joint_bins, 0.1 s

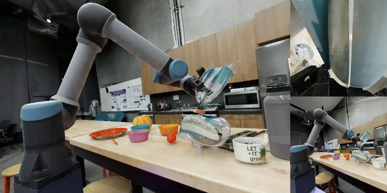R joints -231 -64 102 -113 -159 49, 286 -499 204, -78 -52 -34, -54 29 79, 22. Camera -289 -547 207, 88 47 3, 47 -88 -11

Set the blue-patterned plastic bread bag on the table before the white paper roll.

128 125 133 127 129 147 67
